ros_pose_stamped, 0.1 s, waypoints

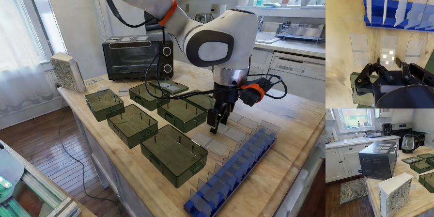R 493 -477 8, -1 2 -100, -97 23 2, 62. Camera 9 -560 384, 71 45 -54, 52 -85 -4
pose: {position: {x: 0.4932, y: -0.4769, z: 0.0082}, orientation: {x: -0.618, y: 0.786, z: 0.011, w: 0.000}}
gripper: {position: 0.0622}

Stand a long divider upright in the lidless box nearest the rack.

pose: {position: {x: 0.4952, y: -0.4808, z: 0.0052}, orientation: {x: -0.609, y: 0.793, z: 0.001, w: -0.003}}
gripper: {position: 0.0625}
